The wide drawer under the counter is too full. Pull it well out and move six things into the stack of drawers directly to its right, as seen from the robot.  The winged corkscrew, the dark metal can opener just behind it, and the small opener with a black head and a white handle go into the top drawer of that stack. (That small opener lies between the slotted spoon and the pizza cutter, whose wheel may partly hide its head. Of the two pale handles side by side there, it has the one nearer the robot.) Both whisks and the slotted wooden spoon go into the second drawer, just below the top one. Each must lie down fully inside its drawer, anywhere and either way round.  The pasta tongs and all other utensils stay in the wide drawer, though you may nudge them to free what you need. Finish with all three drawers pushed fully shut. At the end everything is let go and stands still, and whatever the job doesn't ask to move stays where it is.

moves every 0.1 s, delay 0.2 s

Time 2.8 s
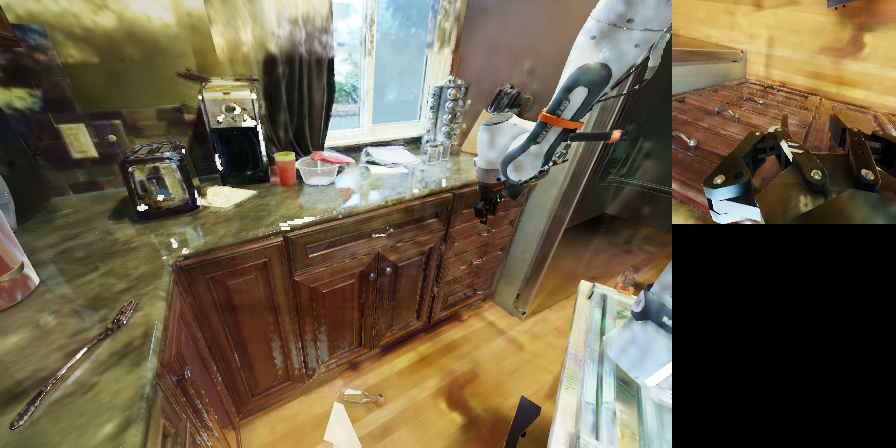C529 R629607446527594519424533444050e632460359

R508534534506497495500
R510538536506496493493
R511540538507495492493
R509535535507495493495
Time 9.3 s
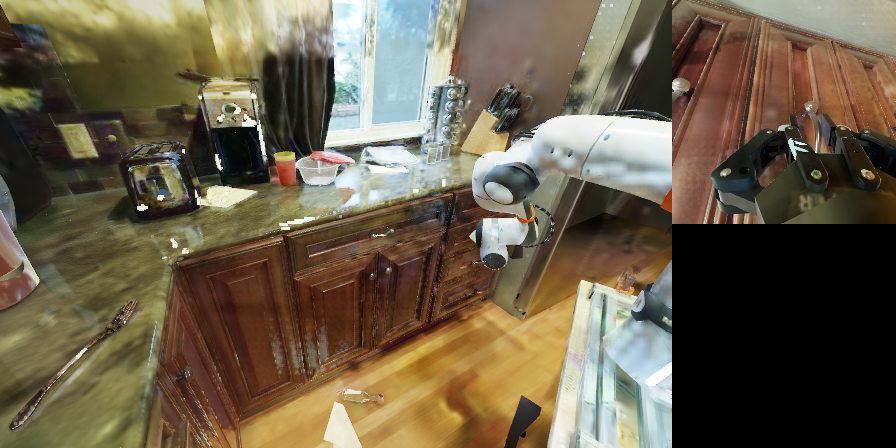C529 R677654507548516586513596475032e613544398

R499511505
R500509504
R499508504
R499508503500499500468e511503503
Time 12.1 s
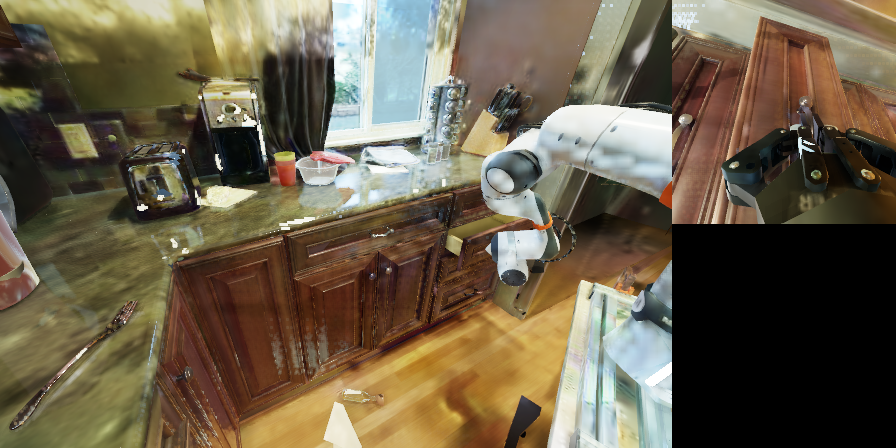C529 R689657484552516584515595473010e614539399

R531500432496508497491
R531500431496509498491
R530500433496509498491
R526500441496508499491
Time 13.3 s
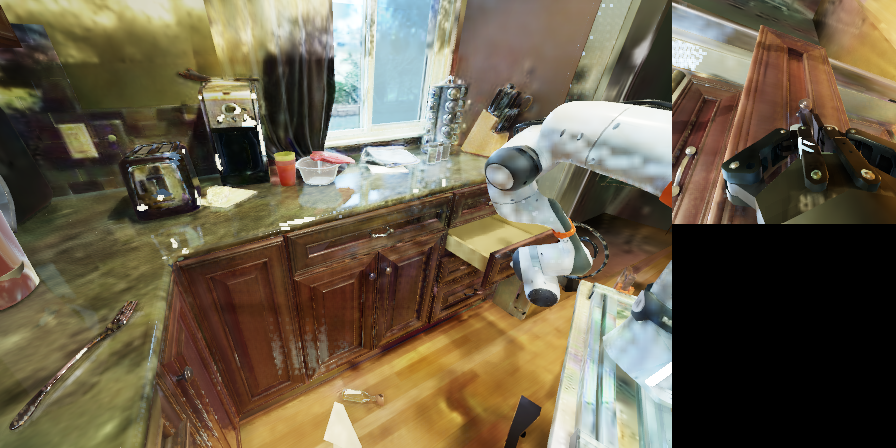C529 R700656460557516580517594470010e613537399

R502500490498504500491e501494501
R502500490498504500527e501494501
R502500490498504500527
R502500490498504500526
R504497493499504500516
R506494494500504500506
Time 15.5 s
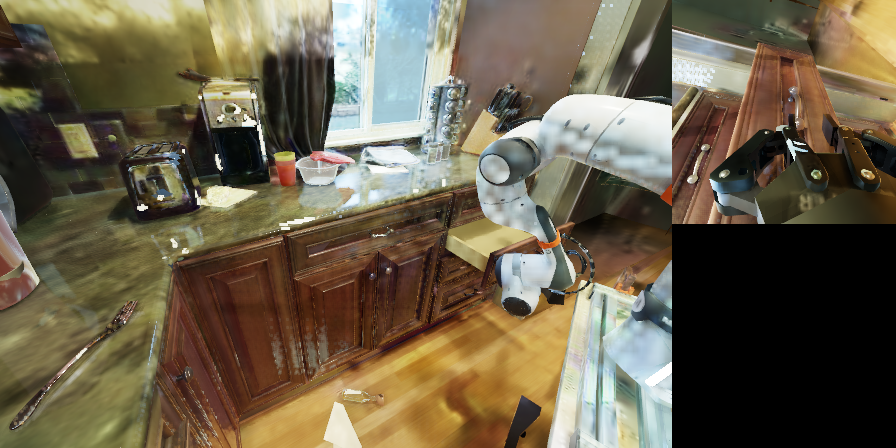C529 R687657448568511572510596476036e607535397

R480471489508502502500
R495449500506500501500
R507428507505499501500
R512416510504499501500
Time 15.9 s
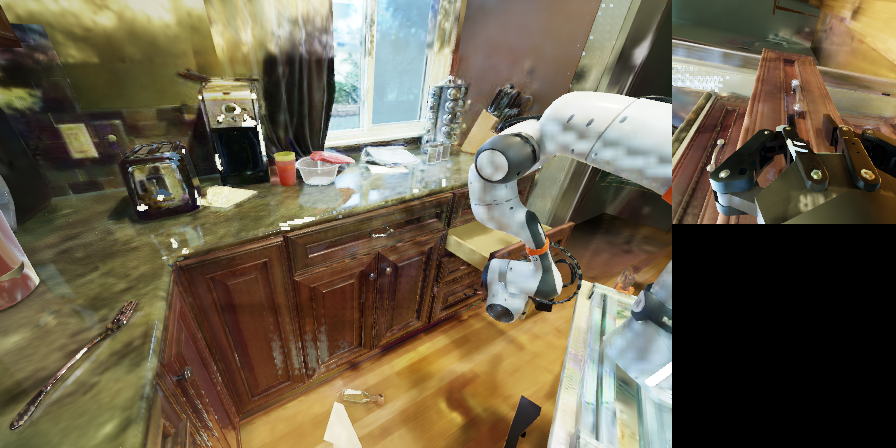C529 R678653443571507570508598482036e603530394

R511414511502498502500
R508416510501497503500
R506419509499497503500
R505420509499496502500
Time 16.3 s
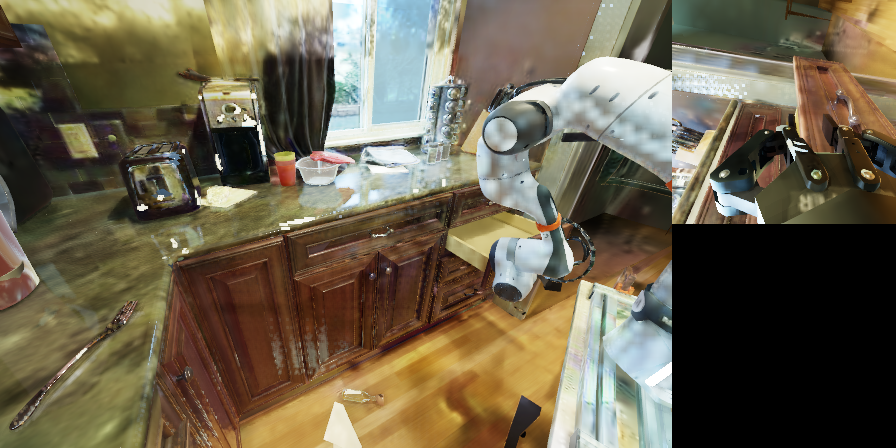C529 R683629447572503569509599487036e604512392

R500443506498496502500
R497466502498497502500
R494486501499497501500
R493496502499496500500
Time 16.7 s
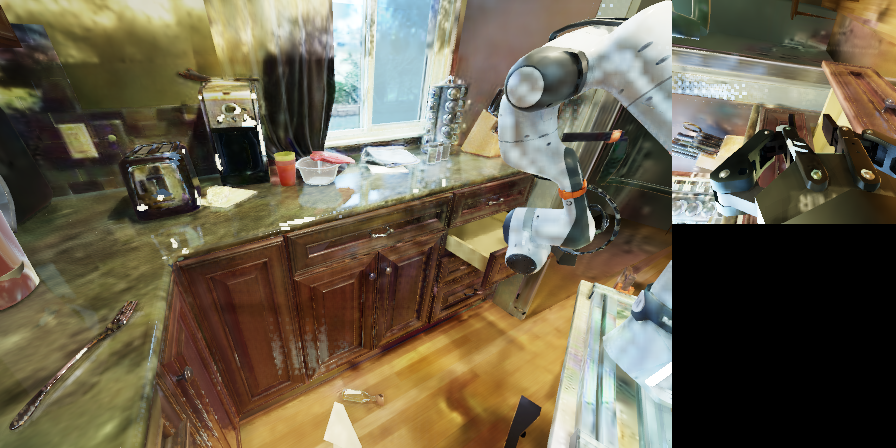C529 R686610449572505569507599486036e608494387

R494500505499496500500e500500500
R494501506500496500500
R496500506500497500500
R497499505
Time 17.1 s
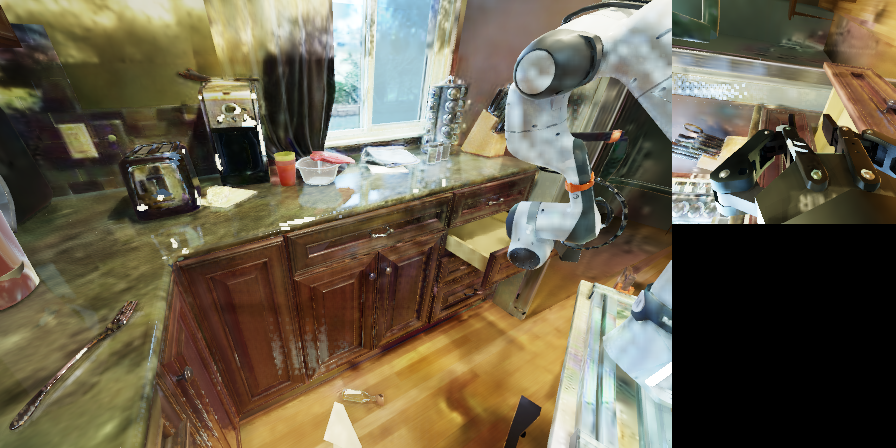C529 R685609449571506570507599485036e609490385

R499499503
R500499502
R500498502
R501498502
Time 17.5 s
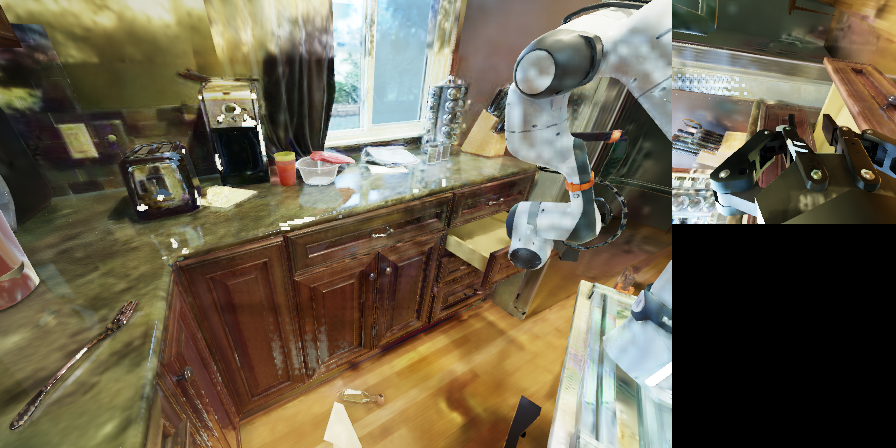C529 R684610449570506571507599485036e609490385

R500498502
R500499501
hold
R498502511502498501500e499505503
R492507538503494502500e497514507
R484514572504488504500e494527513
R477521600504484505500e492541519
R473526612503481504500e490553523
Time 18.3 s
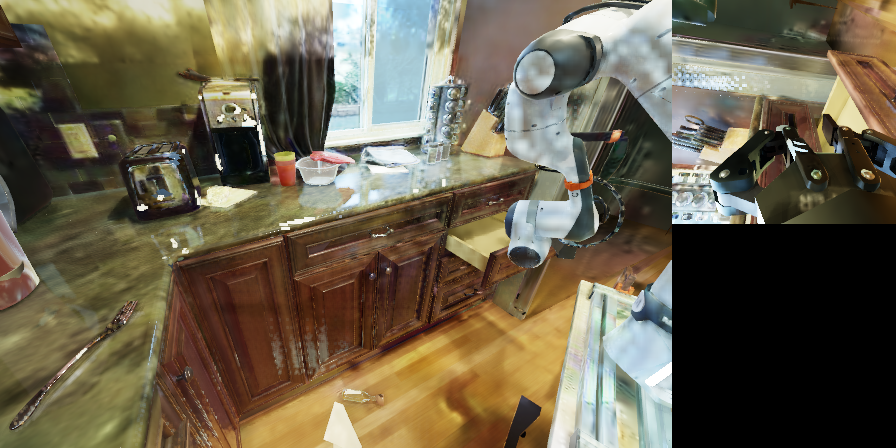C529 R681608458566505575506599488036e609492386

R473528605502481503500e489557523
R479528579501485501500e490552519
R488526546500491500500e492540514
R495524521499495500500
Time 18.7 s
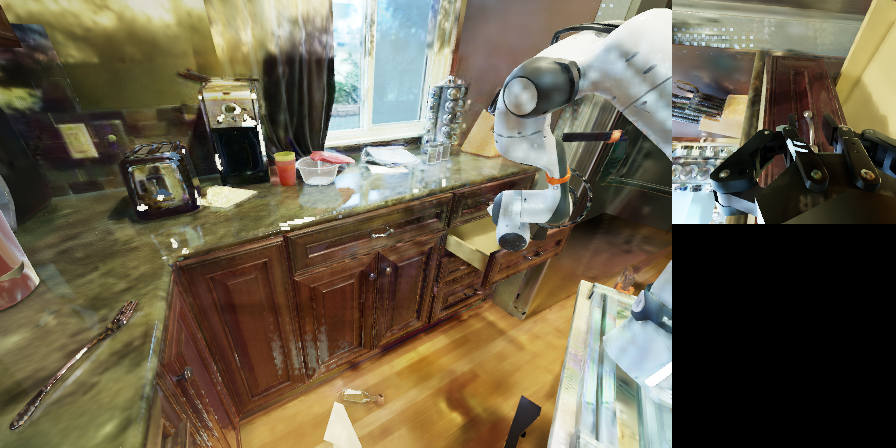C529 R673610489551504586504600493036e608499389

R499521508
R501516503
R501513502
R501512501
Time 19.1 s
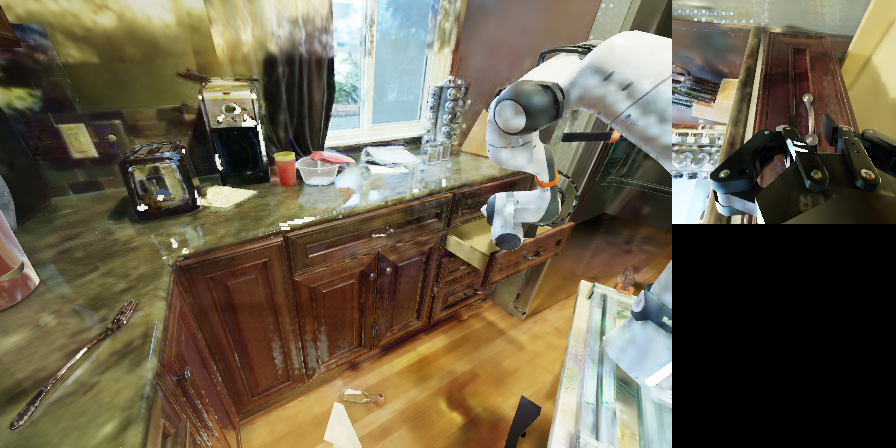C529 R672613494547503588505600493036e607505391

R501510501
R500508501
R500505501
hold
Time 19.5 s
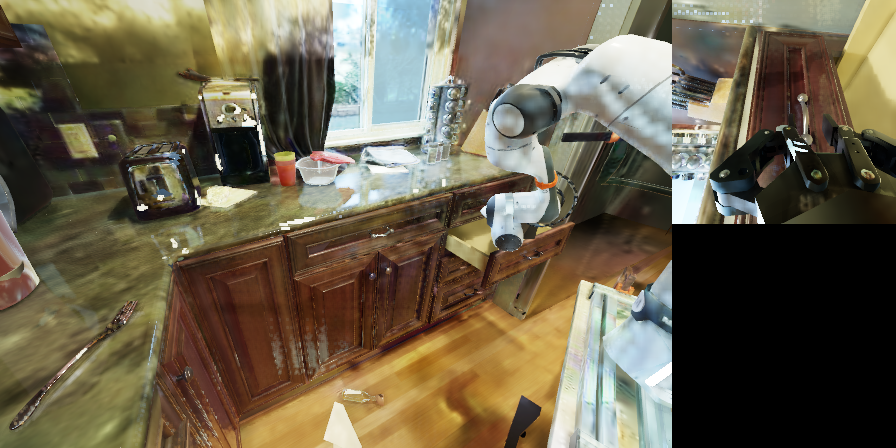C529 R672615494547505588504600492036e606507392

hold
hold
R500498499
R500498499
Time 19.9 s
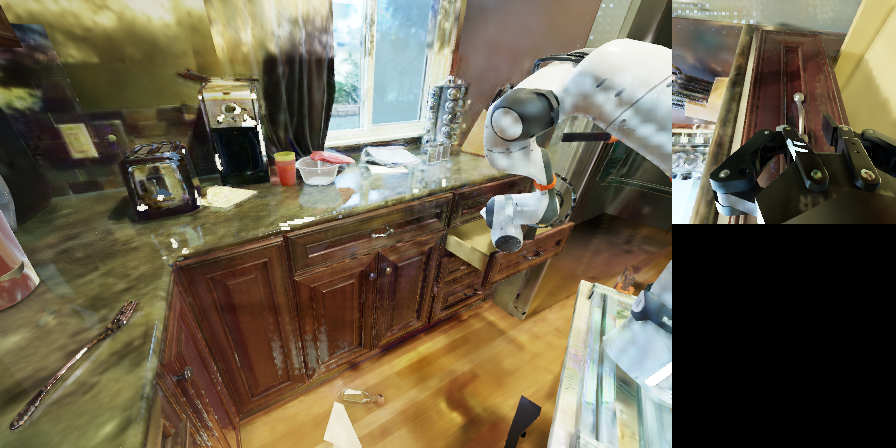C529 R672616494547505588504600492036e606508392

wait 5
R504499513
R507500528
R507500527
R511503535499500500494
R514507540499500499494
R512509533
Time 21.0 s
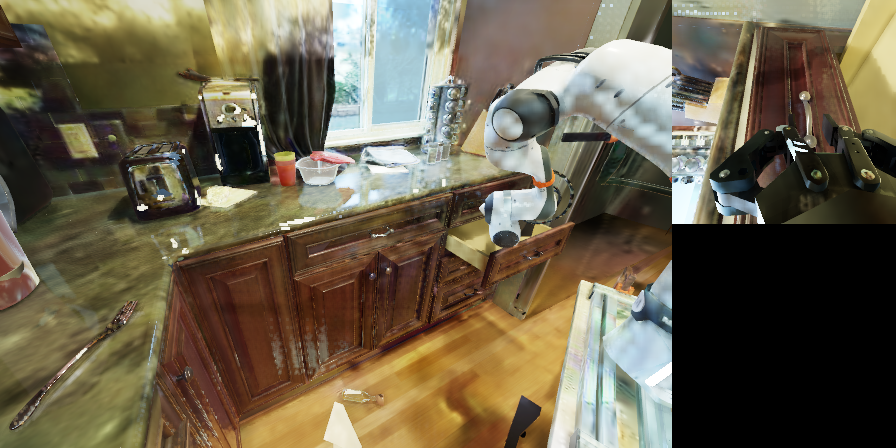C529 R673614500547505588502600493034e608509393

R510509527
R506510520499500497500
R503510513499500497500
R501509509499500497500
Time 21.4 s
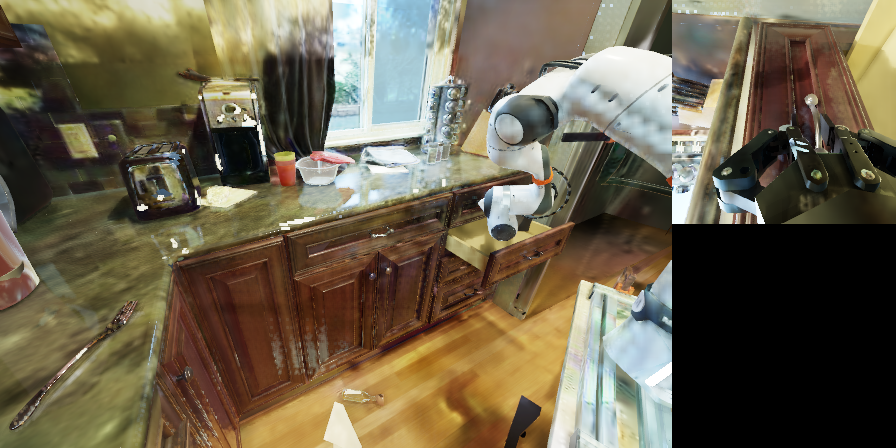C529 R676614508547505588502600493030e611511396

R502508506
R503507505
R503506504
R504506504
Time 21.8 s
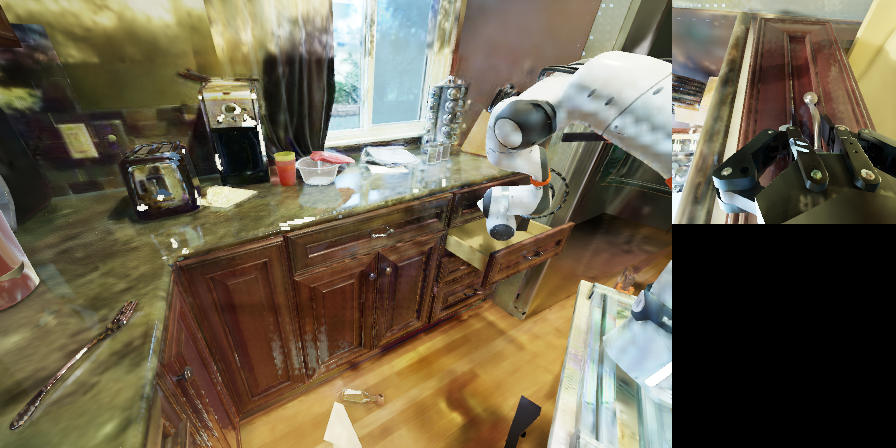C529 R675615509547505588502600493030e612513396

R503505503499501499471
R502504502499501499471
R501503501500501500474
R500501500500501500484
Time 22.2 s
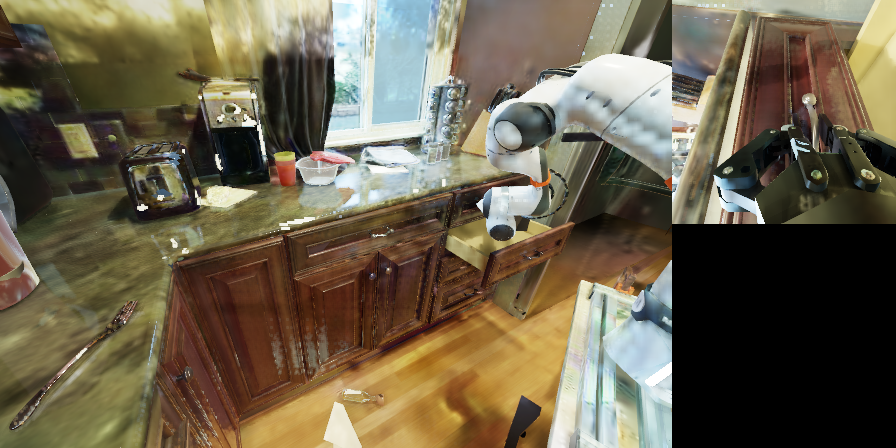C529 R676616511547505588504600492016e612514397

R499502498500501501492
R499502498500501501491
R499502498500501501491
R499502498
R499502498
R499502498
R499502498
R503502490
R507502482
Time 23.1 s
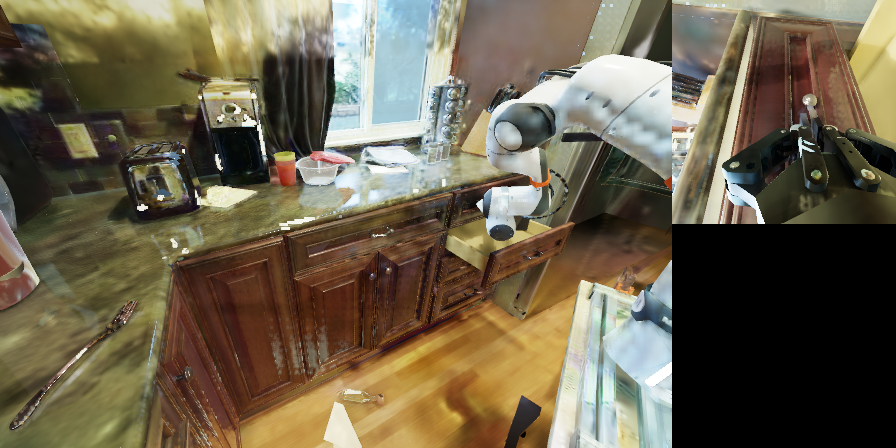C529 R676616511547505588505600492009e613514397

R514502468
R521502455499502501491
R526502444
R530502436499503501491
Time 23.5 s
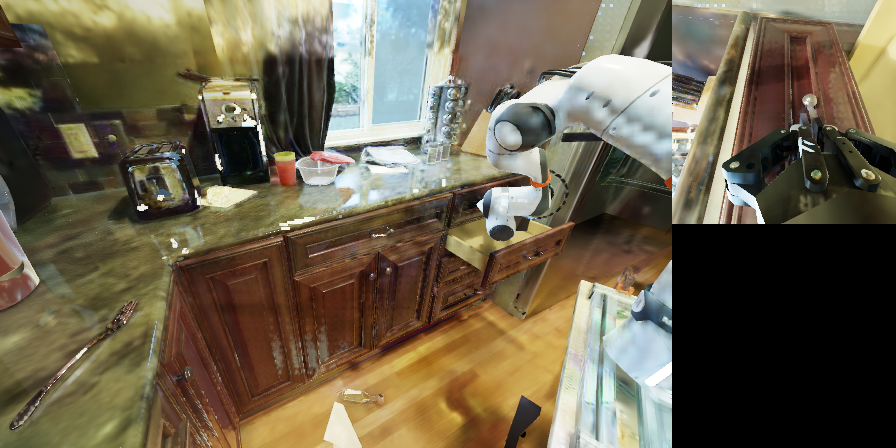C529 R677616509547504588505600493009e612513397

R531502433498503501491
R532502432498503501491
R525502444497502501491
R525502445497502501491
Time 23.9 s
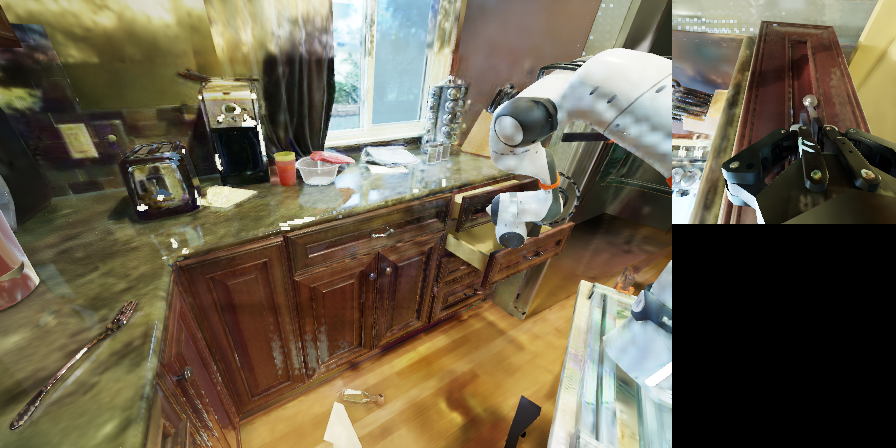C529 R683616497550503586505600494009e611511396

R526502444497501501491
R527502440497501501491
R523502448497501501491
R524502446497502501491
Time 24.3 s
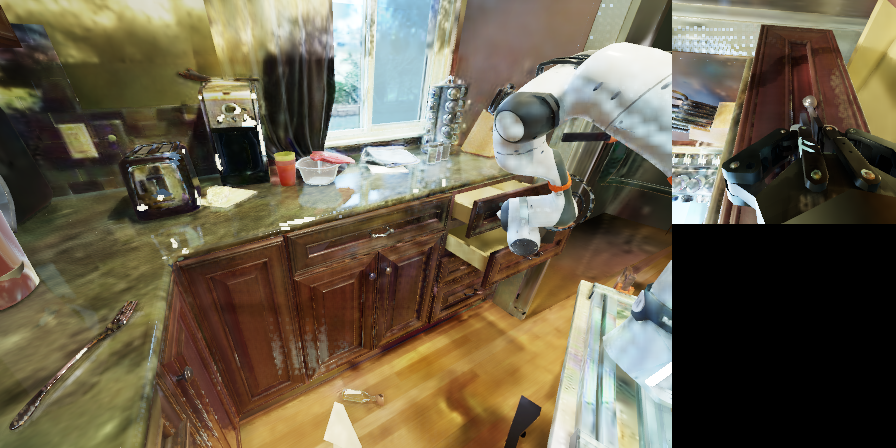C529 R689616486552503585505600494009e610509395

R525502444497502501491
R527501440497502501491
R523501449497501501491
R524501447497501501491
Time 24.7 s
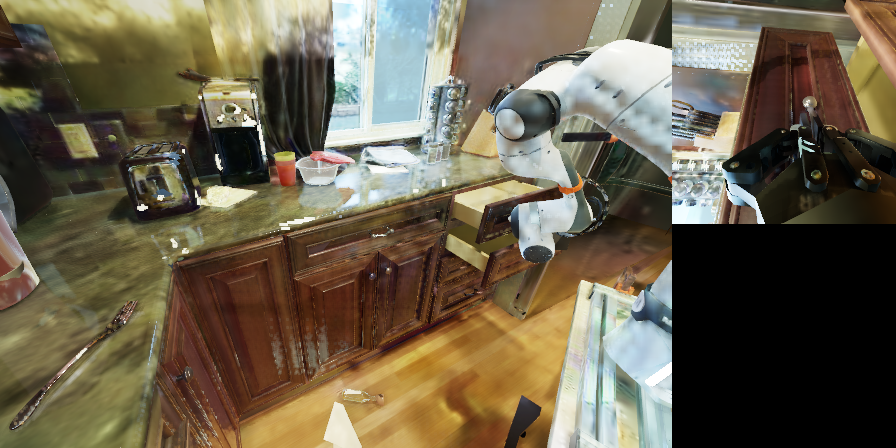C529 R694615475554502584506600494009e610508394

R525501445497502501491
R526501441497502501491
R522501450497501501491
R518501457497501501491
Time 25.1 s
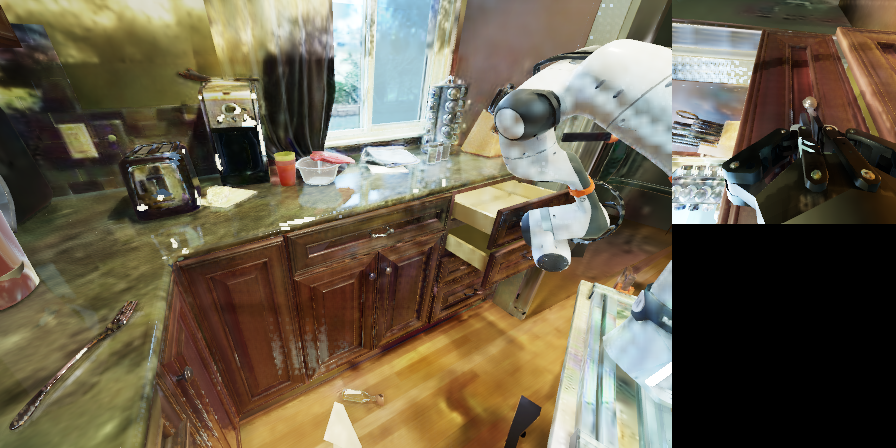C529 R699615465556502583506600493009e609508394

R515501465497500501491
R510501473497499501491
R508501478498499501491
R506501482498498502491
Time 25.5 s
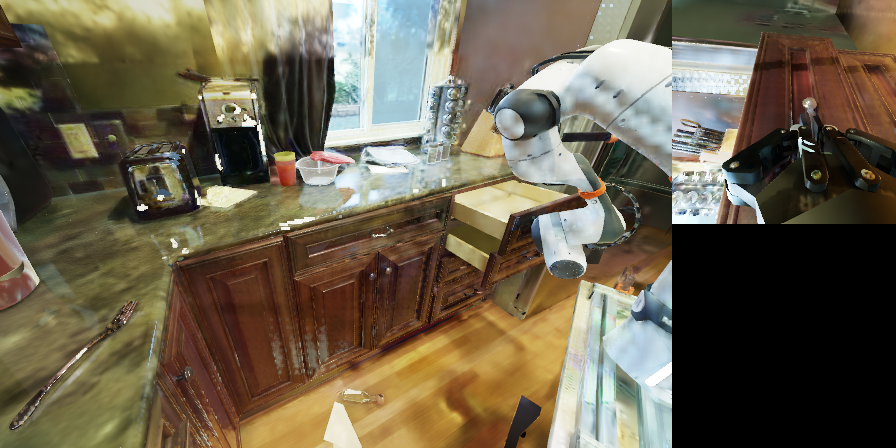C529 R703615457557503582506600492009e610508394

R505501484498498502491
R505501484498498502491
R505501485498498502491
R501501491
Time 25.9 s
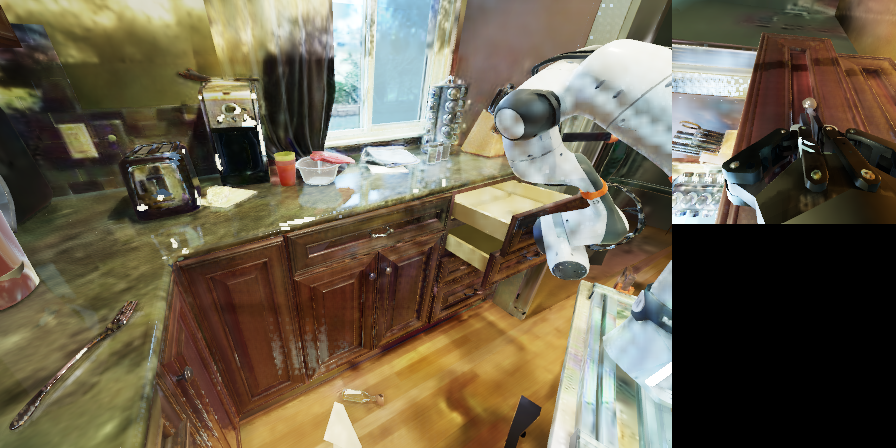C529 R703615456557503582506599492009e610508394

R498501499
R497501501499499501527
R497501501499499501527
R497501501499499501526
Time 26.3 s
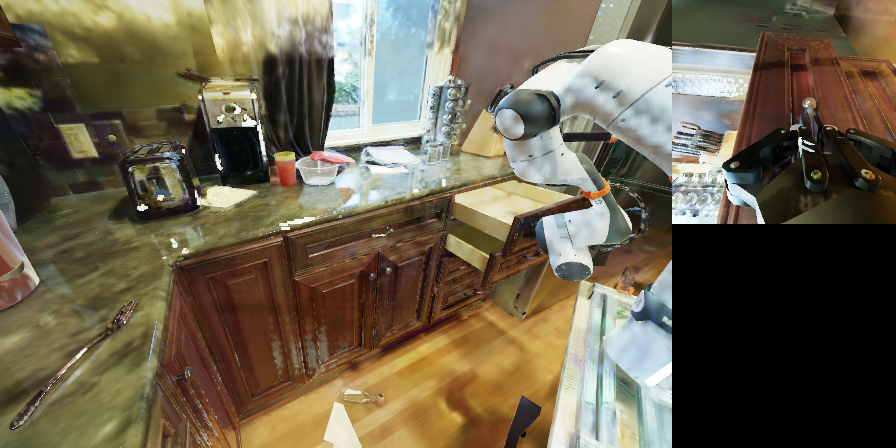C529 R704616455557504582506599492010e610508394

R496498503500498501516
R496496504500498500506
R496496504
R497495503
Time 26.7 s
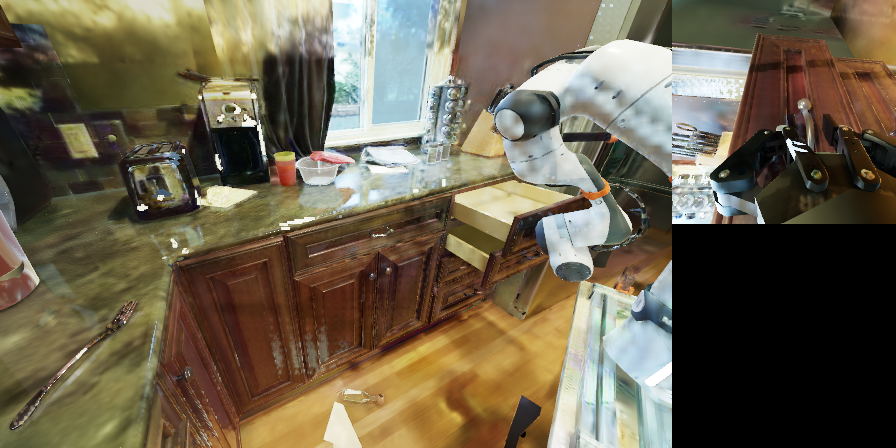C529 R704617454557505582505599490036e609508394

R499495503
R499495503
R499496502
R498497502
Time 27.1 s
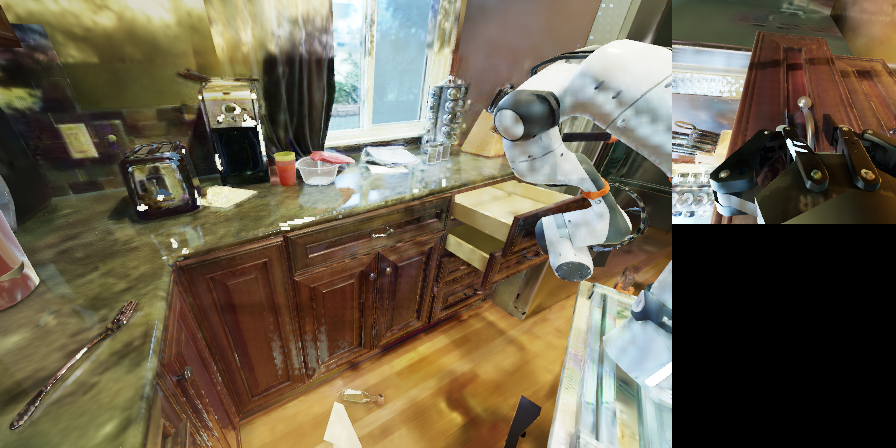C529 R703617455557506582505599490036e609508394

R498498501
R486497492500502500500
R475497482500504500500
R471496479500505499500
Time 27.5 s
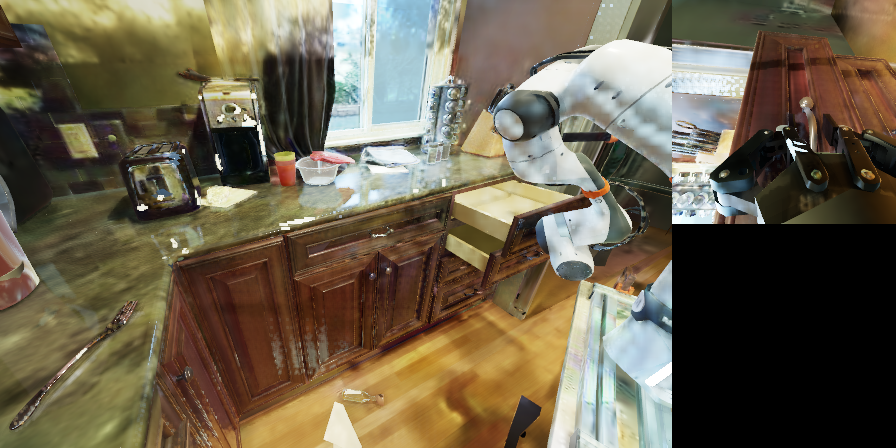C529 R703616455557506582505599490036e608507393

R465496472500508499500
R463495468499510498500
R470495470498510497500
R471494467498511497500
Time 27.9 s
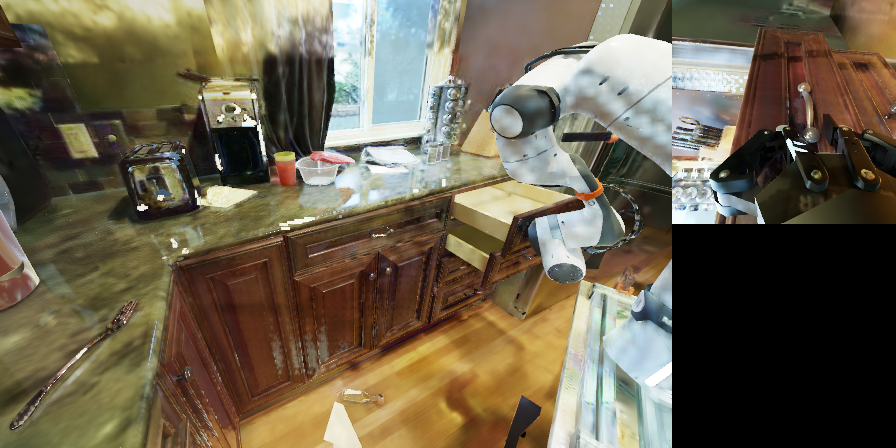C529 R695616451558505581504599490036e604505390

R473493464497512497500
R478494466497511497500
R473493468498509497500
R469491469498507497500
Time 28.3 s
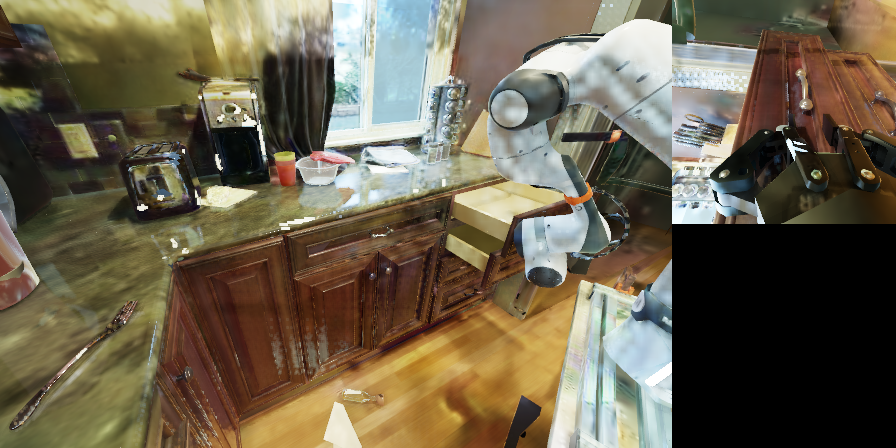C529 R683616444564505577505599489036e598501384

R465490469498506497500
R470489473498505497500
R469488472498505497500
R469488472499505497500
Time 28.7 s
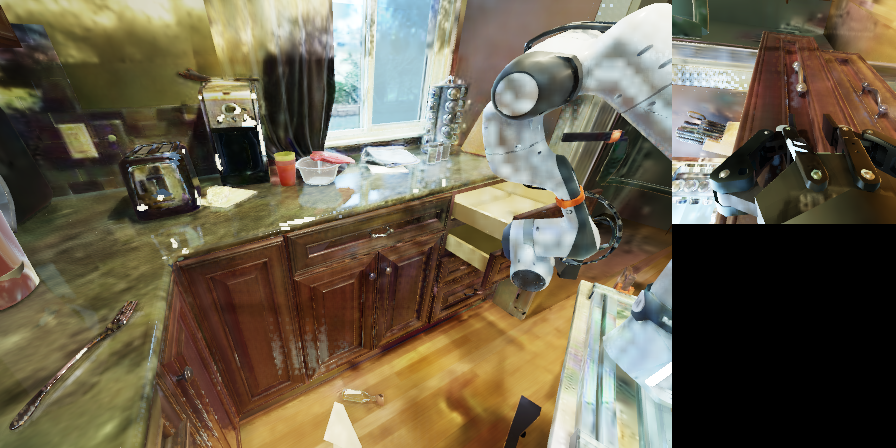C529 R674616438566506575504599488036e595497380

R465487470499506496500
R471488474499505496500
R470488473498505496500
R469488473498505496500
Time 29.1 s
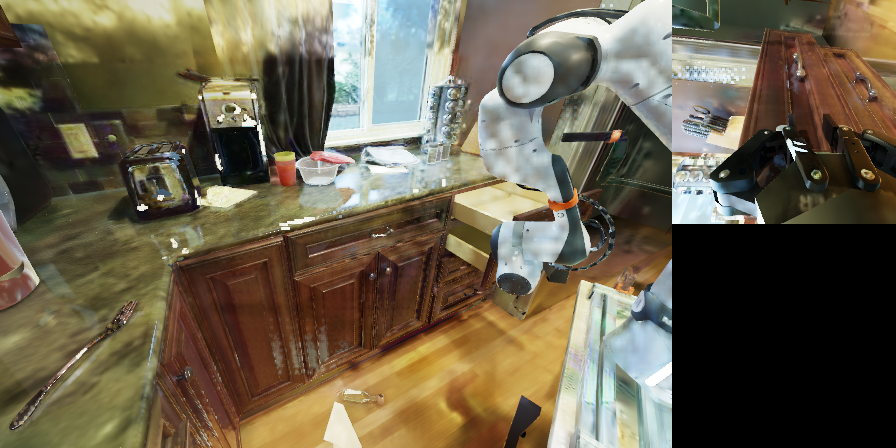C529 R662615433567506574504599488036e592493375

R467488471498505496500
R472488474498505497500
R475488476498504497500
R480489478498505496500
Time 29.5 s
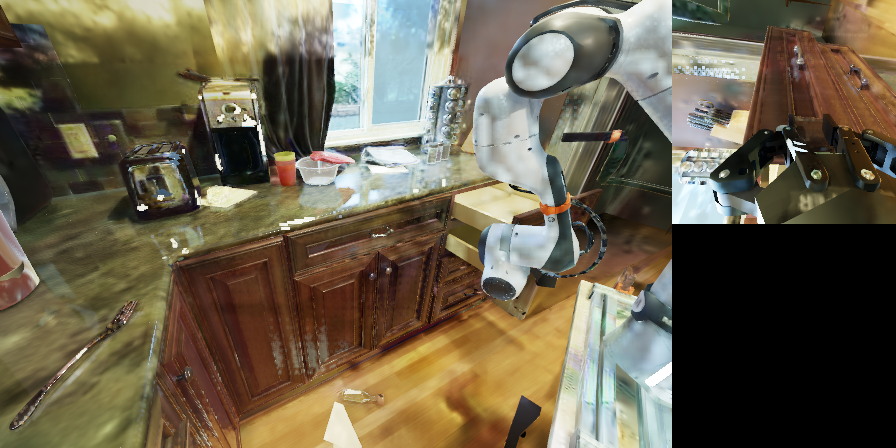C529 R651613428568506574504599488036e590491370

R484489480499505496500
R487490482499505496500
R489491484499505496500
R492492486498505496500
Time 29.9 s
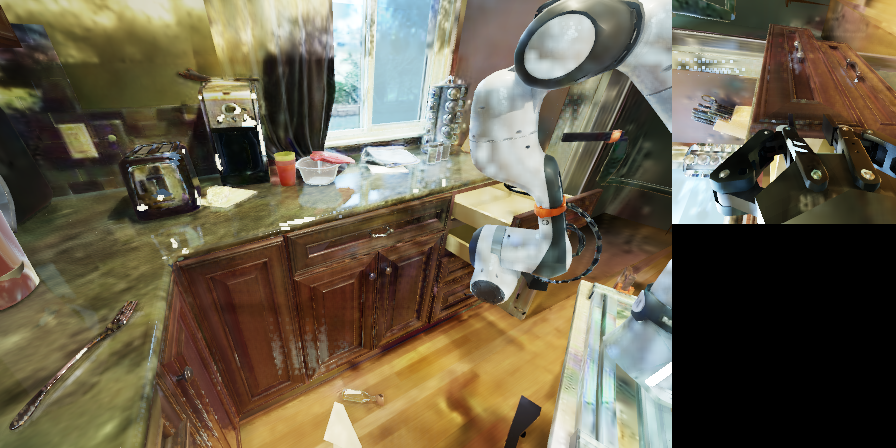C529 R643612424568506573504599488036e588488366

R493493487498505496500
R494493488498505497500
R494493489499505497500
R494493489499504497500
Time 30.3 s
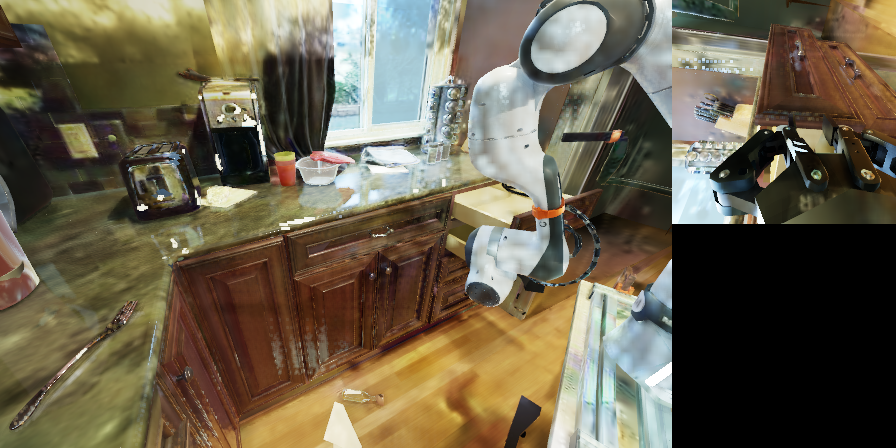C529 R639611422568506573505599487036e587488364

R495494490499504496500
R498494490499504496500
R500495491499505496500
R502495492498505496500
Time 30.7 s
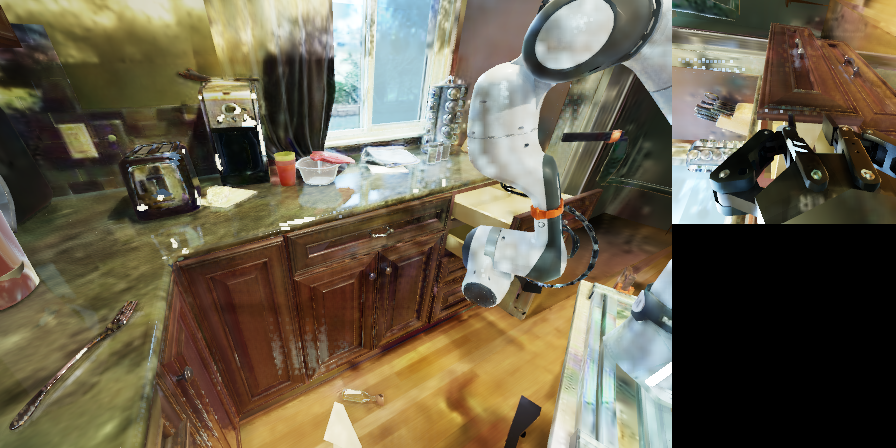C529 R637611421568506573504599487036e587487363

R503495493498505496500
R503495493499505497500
R503495492499505497500
R502496494499504497500
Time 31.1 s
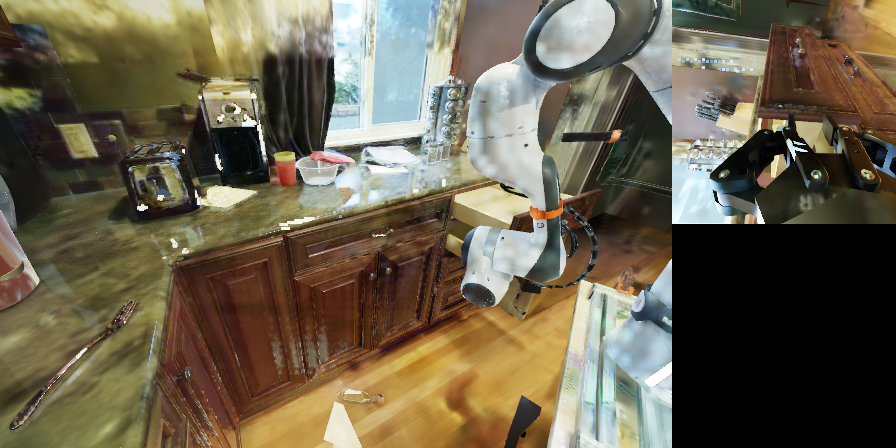C529 R637611420568506573505599487036e587487363

R501498496499502498500
R502499499
R503500500
R502500500
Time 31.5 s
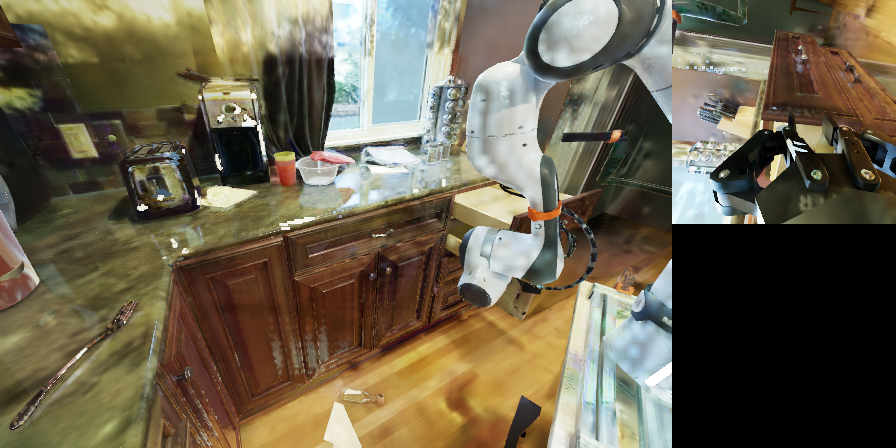C529 R637610418570505571507599486036e587487363

hold
hold
hold
R487504505499498501500e499499497
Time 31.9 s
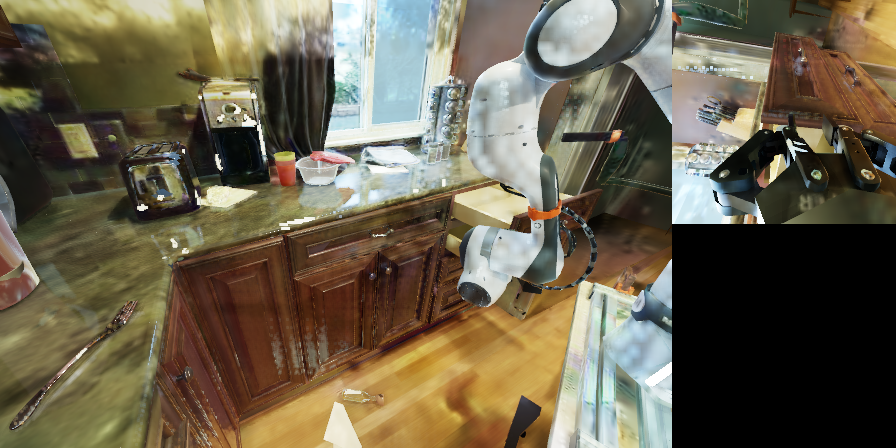C529 R637610418571505570507599486036e588487363

R455511517495493503500e495500492
R407520532490485505500e489500484
R354525542485476506500e483500474
R378519533488479505500e485501478
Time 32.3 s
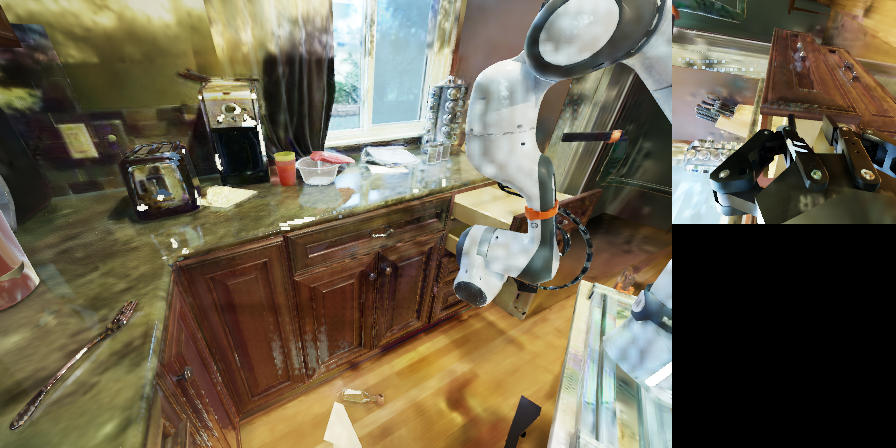C529 R629612422568509573506598483036e587486362

R354513527487474504500e483503474
R335508518486469502500e482504472
R372507513489475501500e485505479
R364498504491473500500e485506477
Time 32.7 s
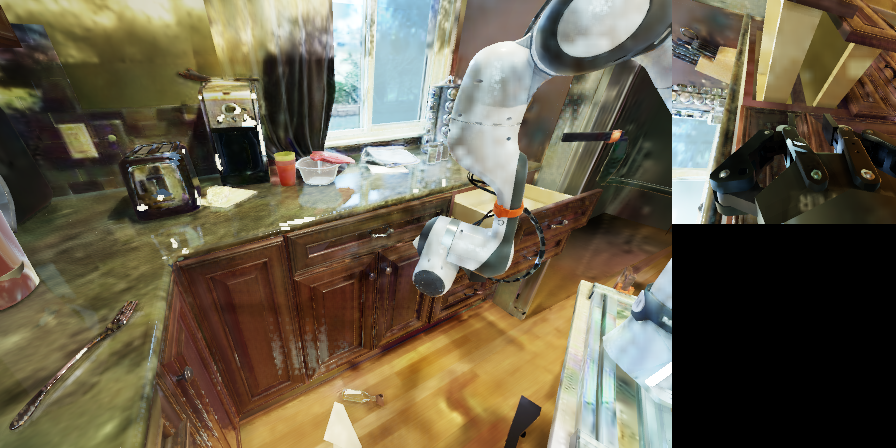C529 R585615431548523585506595470036e583485355

R373496496492473499500e486506479
R393496494494476499500e488507483
R431499495497484499500e491507488
R467505498498491499500
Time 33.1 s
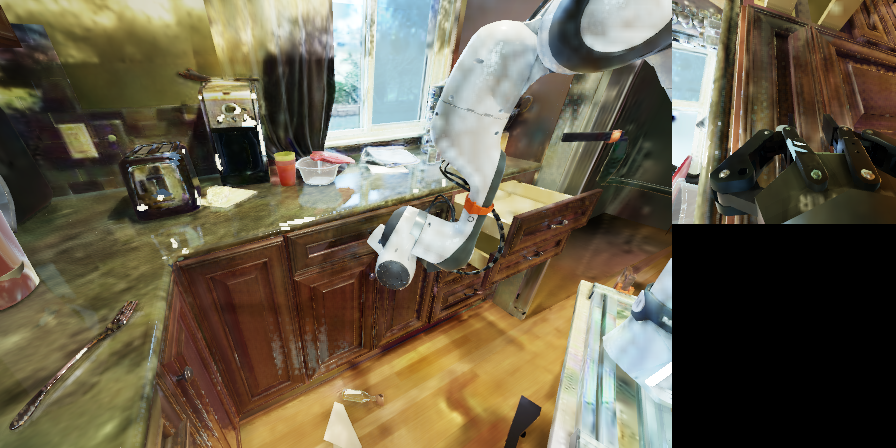C529 R545611431526531592513593465036e581485349

R487511501498494499500
R494513502499495499500
R495512502499496499500
R496512502499496499500
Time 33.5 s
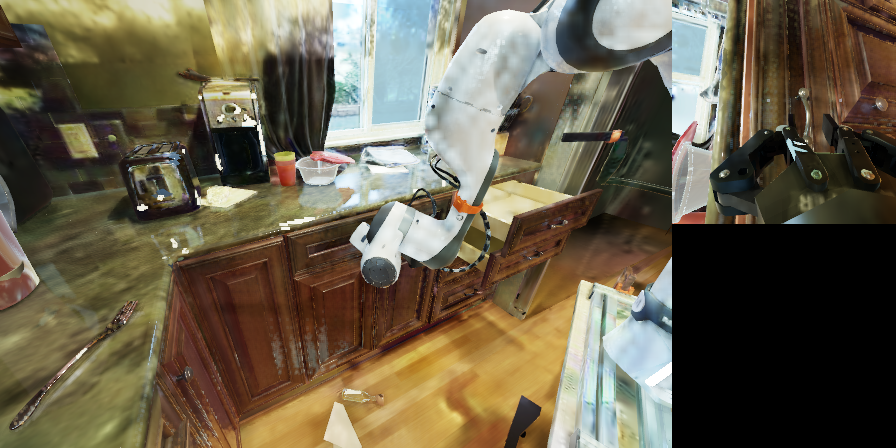C529 R538610430522531592515592465036e580485347

R497511501499497499500
R497508501
R497504500
R497501500
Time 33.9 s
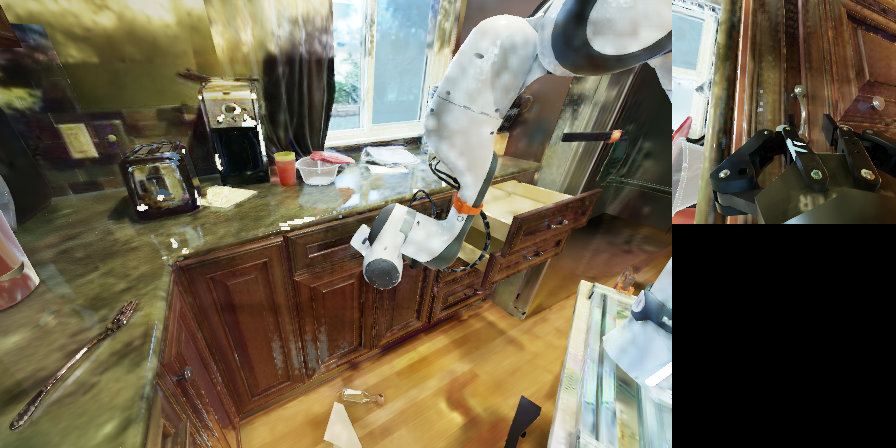C529 R538613431519533593518592464036e579486347

R497499499
R498498499
hold
hold
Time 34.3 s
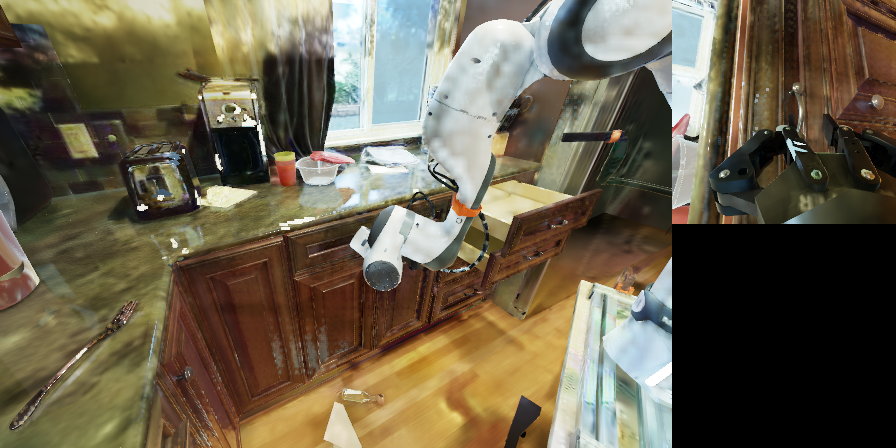C529 R537613431519532593518592465036e579487347

R502500500
R502500500
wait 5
R504505513500500500494
R507510527500500500494
R508514540
R505514536
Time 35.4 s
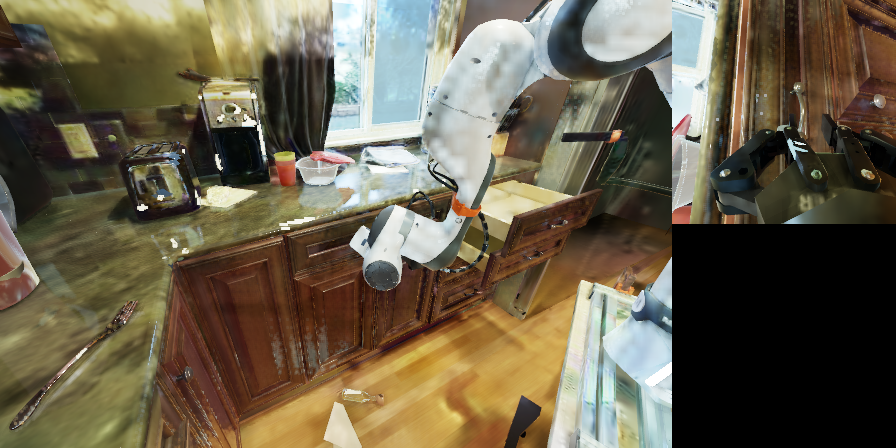C529 R538613433519532593518592465030e578488348

R502512528
R498509518
R495506510
R494504506
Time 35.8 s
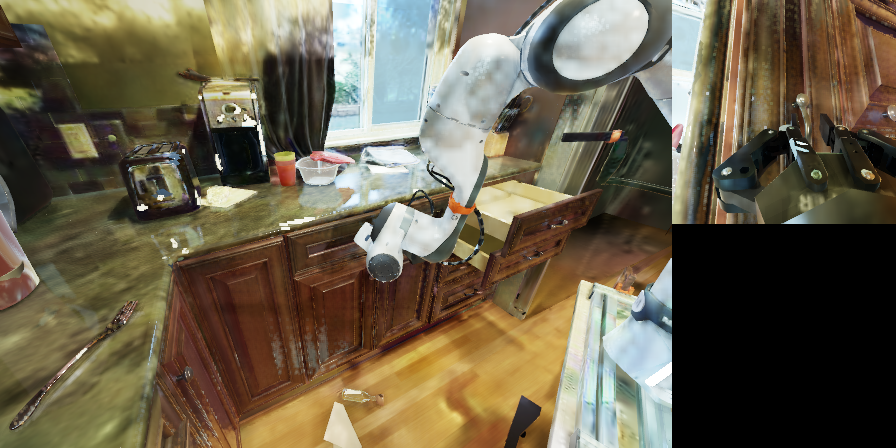C529 R541616442520532593517592465030e578490351

R495503504
R496503504
R497502504
R498502504
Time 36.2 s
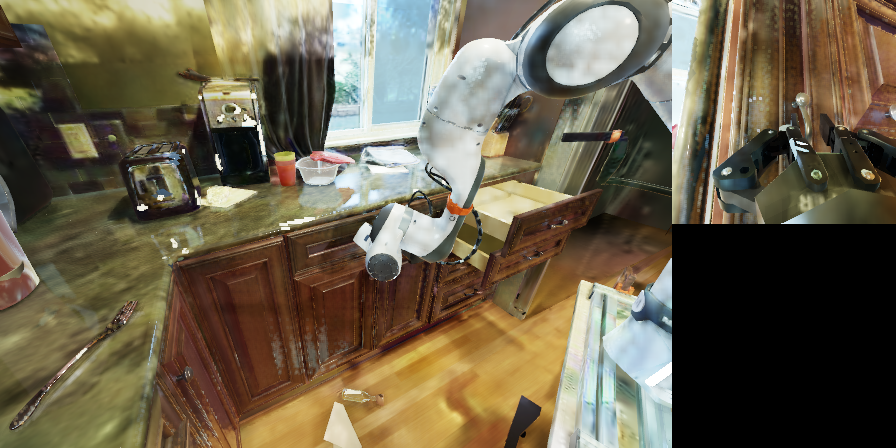C529 R540617443519532593518592465030e578491352

R499502503500500500471
R499501502500500500471
R499501500500500500474
R499501499500500500484
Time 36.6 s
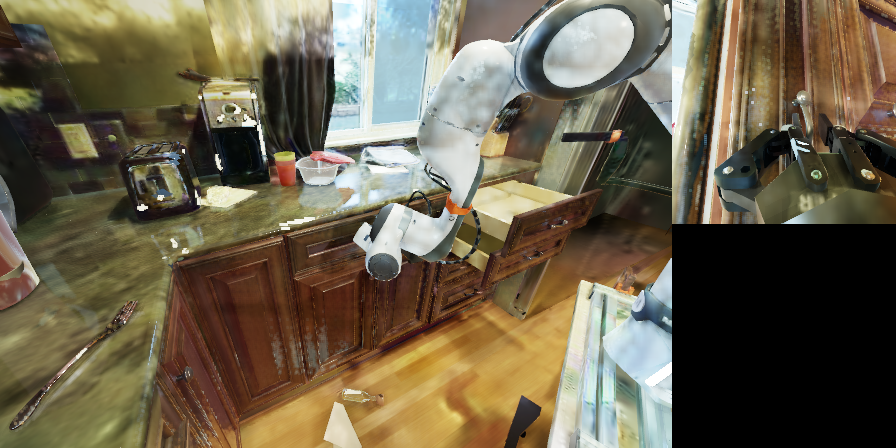C529 R540617444519532593518592465016e578492352

R500501498499500500491
R500501498499500500491
R500501498499500500491
R500501498
R500501498
R500501498
R500501498
R504501490
R508501481
R515501468
R521501455498499500491
R527501444497499500491
